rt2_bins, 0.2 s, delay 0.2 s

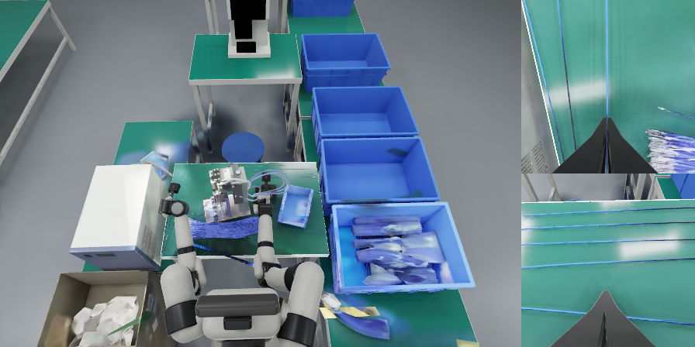R 635 -93 13, 84 -4 -53, -4 -100 0, 0. L 493 323 49, 36 -9 -93, -19 -98 2, 1. Camera -90 -46 1288, 53 -2 -85, -3 -100 0

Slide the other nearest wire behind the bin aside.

0 123 123 128 129 130 119 255 128 128 128 128 128 128 255
